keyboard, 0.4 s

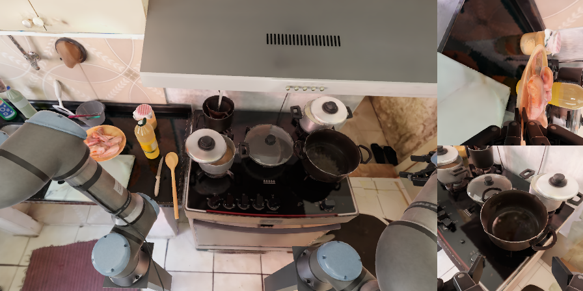R 648 728 406, -49 70 51, 72 0 69, 88. L -573 901 572, 74 57 37, 51 -82 25, 5. Camera 1062, 2 83 55, 100 -2 0

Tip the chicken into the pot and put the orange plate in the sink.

L> d33 r89 w51 i4 q9 l2 x5
